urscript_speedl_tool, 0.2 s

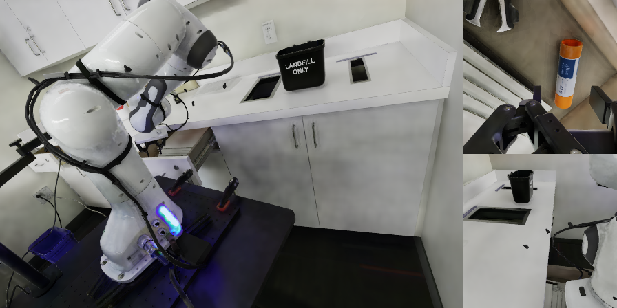R -548 457 943, -30 94 15, -89 -22 -40, 55. Camera 374, -16 51 84, 95 30 0

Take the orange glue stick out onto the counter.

speedl(in_tool([-0.014, 0.014, 0.048, -0.02, 0.00, -0.01]), a=5)
rq_move(116)
